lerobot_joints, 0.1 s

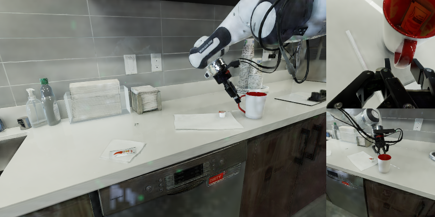R joints -7 53 -8 -55 -22 90 -53, 653 -256 77, -41 -40 -82, -69 72 -1, 36. Camera 42 398 314, 88 -36 -31, -40 -92 -5
{"j1.pos": -7.0, "j2.pos": 53.0, "j3.pos": -7.8, "j4.pos": -55.2, "j5.pos": -22.2, "j6.pos": 89.5, "j7.pos": -52.6, "grip.pos": 41}

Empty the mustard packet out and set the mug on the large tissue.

{"j1.pos": -7.8, "j2.pos": 50.4, "j3.pos": -7.9, "j4.pos": -65.0, "j5.pos": -22.5, "j6.pos": 96.1, "j7.pos": -50.9, "grip.pos": 41}
